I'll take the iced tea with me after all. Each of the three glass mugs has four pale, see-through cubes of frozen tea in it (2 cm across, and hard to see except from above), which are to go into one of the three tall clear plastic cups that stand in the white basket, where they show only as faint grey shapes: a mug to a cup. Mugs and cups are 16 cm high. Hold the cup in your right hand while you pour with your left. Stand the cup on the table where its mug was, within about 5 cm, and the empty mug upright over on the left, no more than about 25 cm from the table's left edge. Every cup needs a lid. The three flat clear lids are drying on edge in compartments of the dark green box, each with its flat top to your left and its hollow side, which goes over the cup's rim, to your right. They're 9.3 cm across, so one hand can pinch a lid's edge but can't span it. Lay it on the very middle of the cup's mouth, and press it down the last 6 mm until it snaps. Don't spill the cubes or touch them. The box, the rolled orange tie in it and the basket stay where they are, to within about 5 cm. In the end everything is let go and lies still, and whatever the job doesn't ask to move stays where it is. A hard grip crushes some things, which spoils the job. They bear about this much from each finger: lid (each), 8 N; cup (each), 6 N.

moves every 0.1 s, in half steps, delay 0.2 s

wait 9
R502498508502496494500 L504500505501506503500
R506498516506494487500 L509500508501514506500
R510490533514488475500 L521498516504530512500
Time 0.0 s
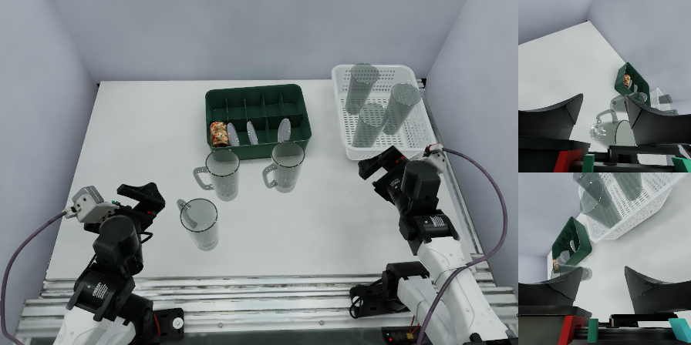C557 R577689376500542591575560472088 L434679355473519594571438533087

R513478547523482465500 L533494522505544518500
R514468555531480460500 L547488524510554521500
R515458558535478458500 L558478524513560523500
R515454560540476454500 L561476523516564527500
R518452564542476451500 L557474523519566529500
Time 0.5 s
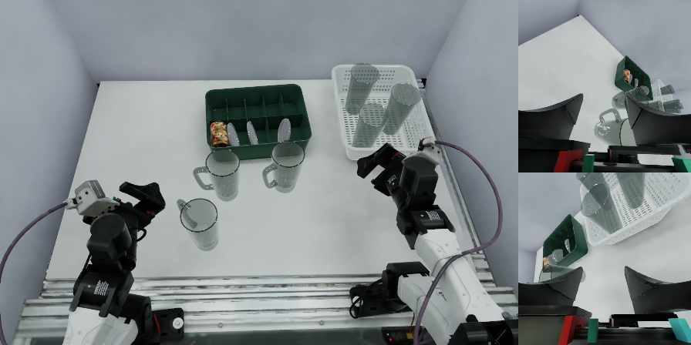C557 R578691381499539592584550480088 L436680357485519597578442523087

R518458564540476450500 L550476523519564529500
R517462561540476450500 L545478522520564532500
R515460558541478453500 L548478522520564532460
R514460552540480454500 L545476520521564530460
R513458547537482462500 L543472519522564531470
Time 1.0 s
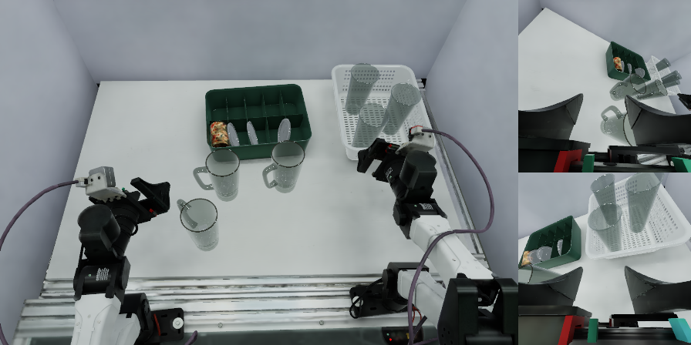C557 R581692390495528596596529497088 L441681361513518597588453497082

R514462540534486467500 L540464519525564531500
R514472533528490473500 L539456521527564532500
R511478527523490477500 L537450524530566531500
R511478524519492482500 L535454523530564531500
R512478522518494483500 L532460521528564530500
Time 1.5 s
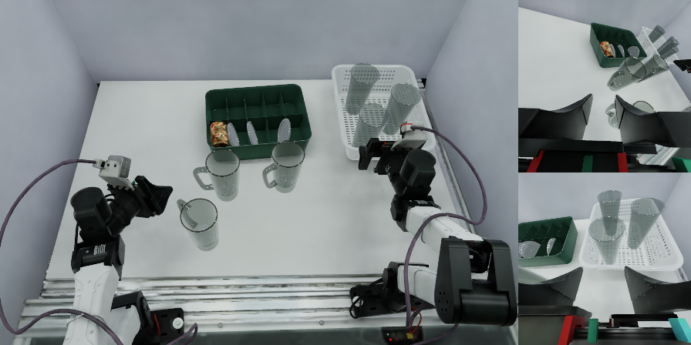C557 R583692397491518598599510507088 L447686365542524588587463469047

R508480520516496487500 L531466518525564531500
R508482520514496490500 L531474515522564529500
R508482517512498493500 L531482511517562528500
R508484517509498494500 L532488506514562526500
R504476519511498495500 L532490502512562525500
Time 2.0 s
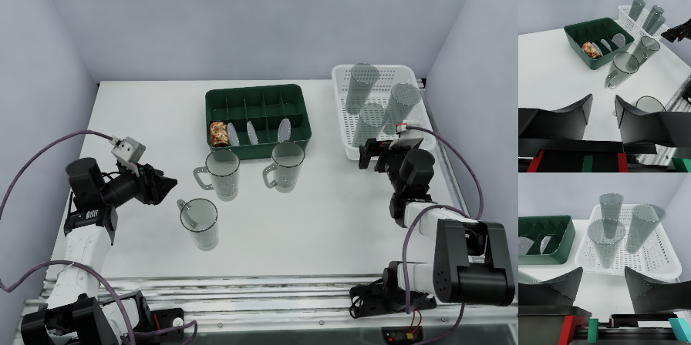C557 R583694400489516598599504510088 L451684371565527571576479438047

R502468523512498496500 L534490499512564522500
R502462523514498497500 L539490495510566521500
R502458523514498497500 L539490492508566520500
R503454521515498495500 L539486492507564519500
R503454521517498497500 L539484492506564516500
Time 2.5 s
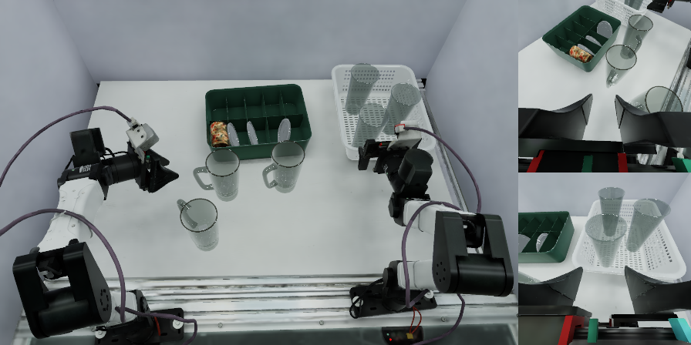C557 R584696400489518598599504510088 L453684375578536551558491419047

R501456520514498497500 L538486489505554511500
R501456520514498497500 L534488489503544507500
R502460518514498497500 L528492483502534504500
R502474511509498497500 L524488489502528504500
R502490504 L519486489502520501500
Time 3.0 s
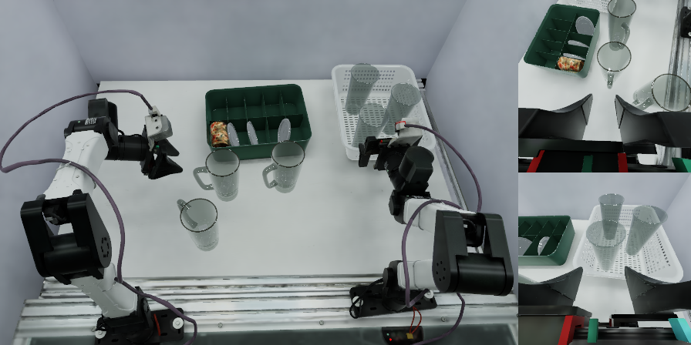C557 R583693402489515598599503511088 L457684380585546524527500404047

L518492488500514500500
L519498486497510498500
L520500487495508497500
L518500490495508497500
L515496491497506498500
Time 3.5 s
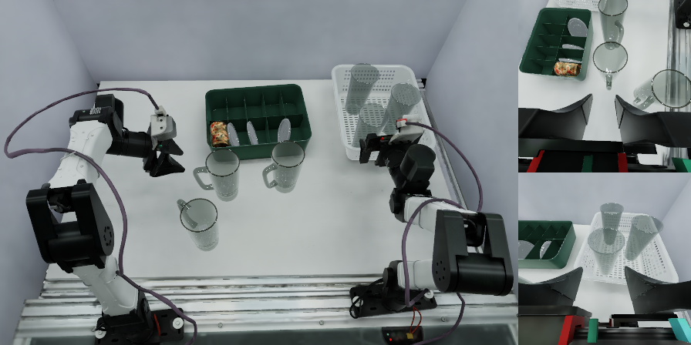C557 R584690403488512599599501512088 L459685380586548517519501402047

L511492490
L511488490
L511486490
L513486492
L510486492
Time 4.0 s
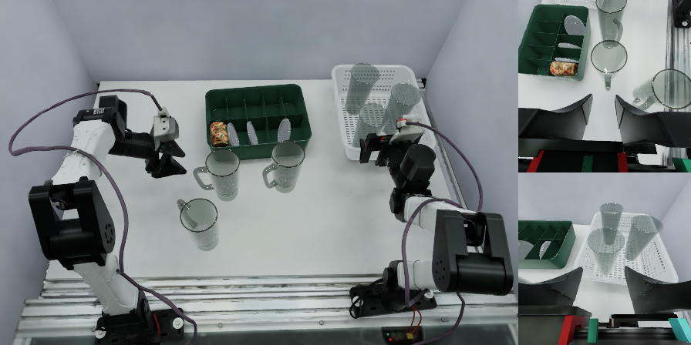C557 R584690403488512599599501512088 L460687380586548515518500402047

L508486496
L504488498
L503490499
L503492499
L502492501
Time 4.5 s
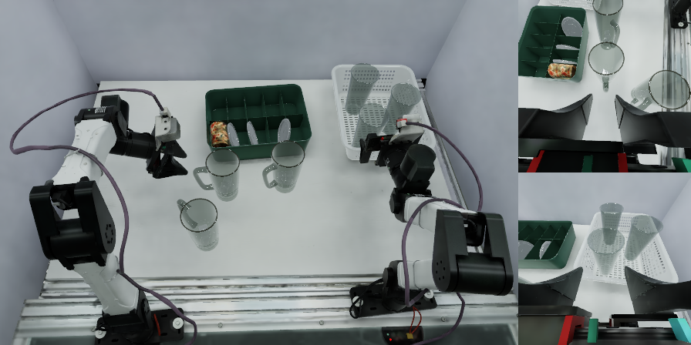C557 R584690403488512599599501512088 L461686379586548513516499401047

L502492501
L502494501
L502494501
L502496501
hold
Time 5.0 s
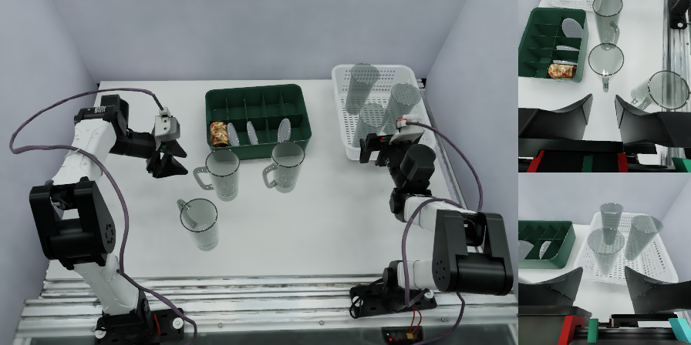C557 R584690403488512599599501512088 L461685379587548513516499401047

hold
hold
R502506511 L507510500501500503500
R502510523 L514522500500500507500
R503514547502502501500 L529544507498498513500
R502506559507502500500 L534562510497494519500
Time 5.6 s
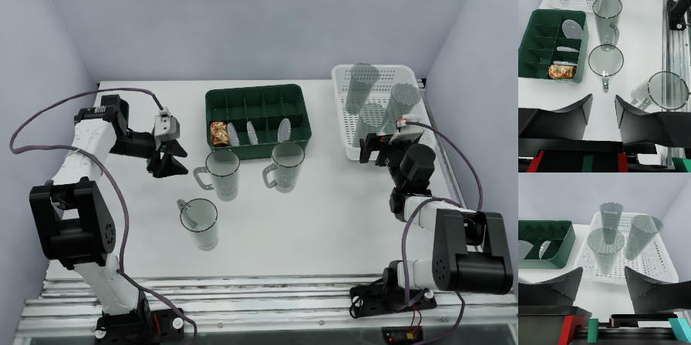C557 R584691404488513598599501512088 L462685379587547513515499401047

R501496560512502500500 L529572514498492525500
R499484542514502500500 L510558518499490523500
R494480534514500500500 L503550517500490519500
R492482531512500500500 L502544511500490514500
R489490531509500501500 L508546503497492512500
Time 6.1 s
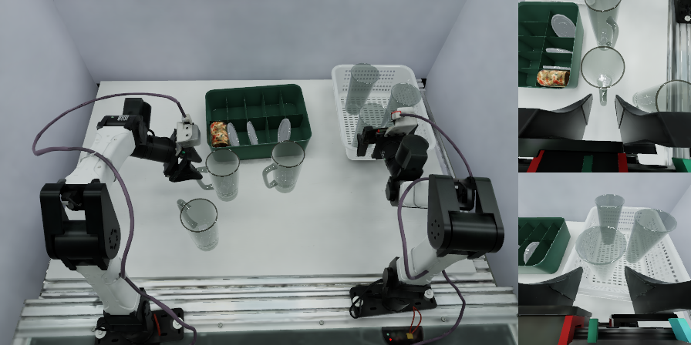C557 R585697413488515598599502511088 L469692379584552512514500401047

R490494527 L508542498497494512500
R490496522 L506534502498494511500
R490494519 L502532501498494511500
R487492520504498501500 L500534500498494511500
R485494519 L501534498498496511500
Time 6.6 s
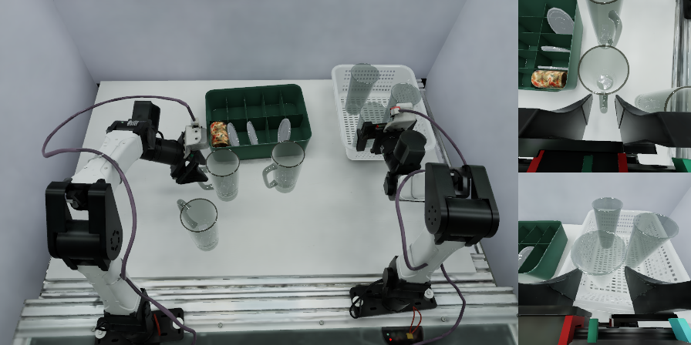C557 R585698418489514599599501511088 L472696380583555512514500401047

R486494517 L501534498498496511500
R486498510 L498530499496496509500
R488496504 L494528498496494509500
R487490501 L492528497496494509500
R487490501 L492528497496494509500
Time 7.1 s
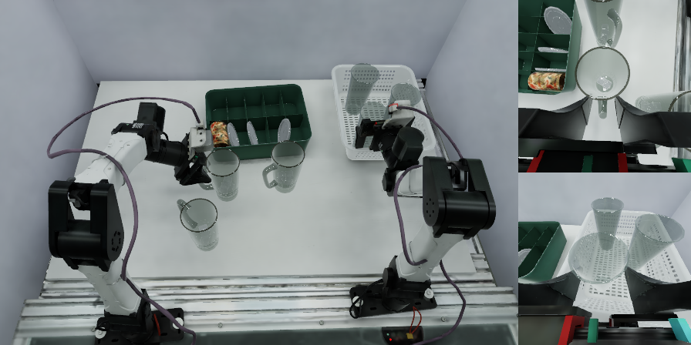C557 R585699421489514598599501511088 L474698380582555512514500401047

R487490501 L492526497496496509500
R489490502 L492526497497496508500
R494492501 L492522497497496508500
R500496500 L493516500498496506500
L496506502
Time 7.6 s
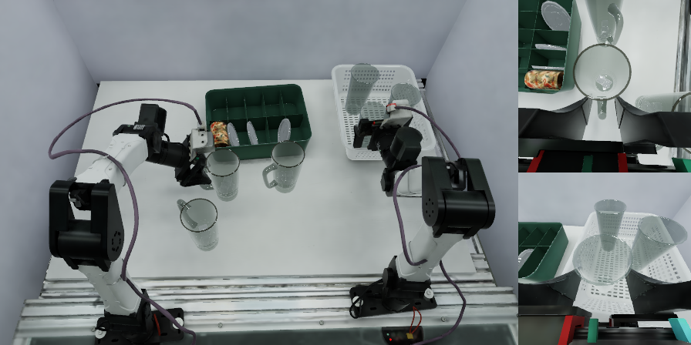C557 R584698421488512599599501512088 L474700379581557512515499401047

L498500503
hold
hold
hold
hold
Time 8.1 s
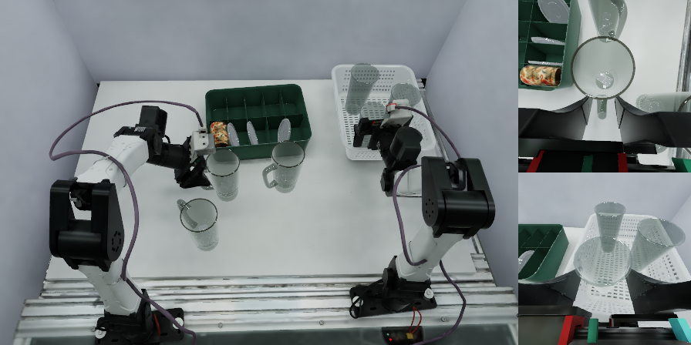C557 R584697421488511599599501512088 L473702379579559513517499401047

R498502499500500500495 L501498498499502497460
R498502499500500500495 L501498498499502497460
R498502499500500500495 L501498498499502497466
R501502498500500500495 L500498500501502498488
R499504497498500499495 L500498500501502498488
R499504497497500501495 L501498498501502498488
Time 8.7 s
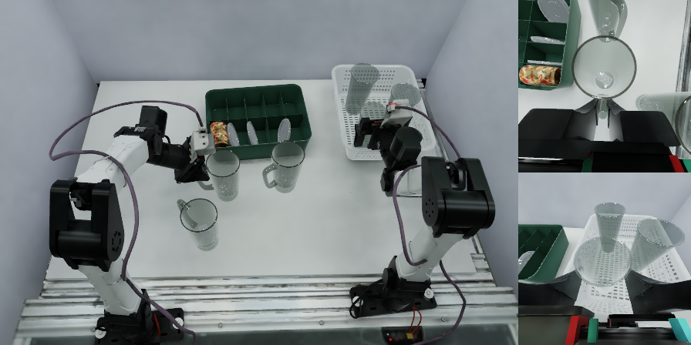C557 R584697421488511599599501511082 L473702379579560513517499401013

R499504497 L503498499
R501504498 L500498500
R501504498 L500498500
R499504497
R499504497
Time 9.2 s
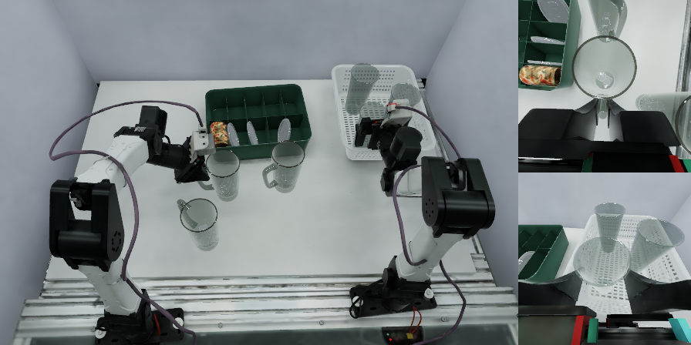C557 R584697421489511599599501511079 L473702379579559513517499401013

R498504499
R499504497
R499504497
R499504497
R498504499
R498504499
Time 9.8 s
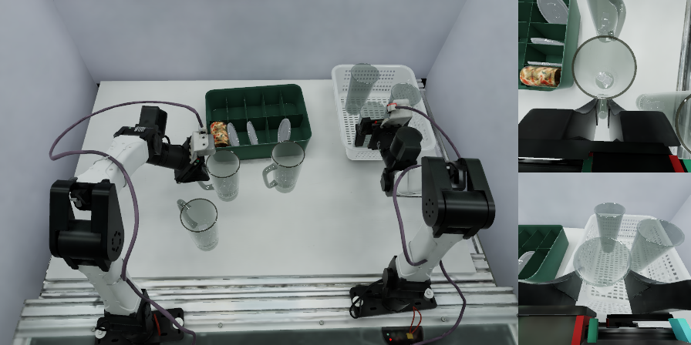C557 R584697421489511599599501511079 L473702379580559513516500401013

hold
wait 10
R500490500 L509470504502500494490
R500476500 L513440509507502490490
R500468500 L522412514510502488490
R501460503 L527384528517502485490
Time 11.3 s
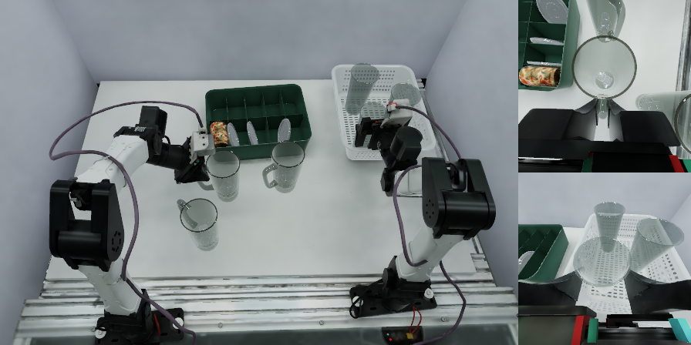C557 R584697421489512599599501511079 L473702378579560512516498401013

R503454507 L531378530523502484490
R501450510510498499500 L540376534525502483490
R501444513513498499500 L548376532527502484490
R500440514514496500500 L555368536530502484490
R500432514518492502500 L560362544535504483490
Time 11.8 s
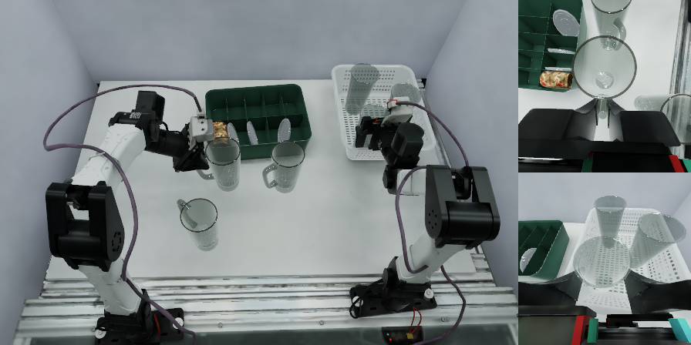C557 R583697419489519598599503511079 L474691382580559514518499402013

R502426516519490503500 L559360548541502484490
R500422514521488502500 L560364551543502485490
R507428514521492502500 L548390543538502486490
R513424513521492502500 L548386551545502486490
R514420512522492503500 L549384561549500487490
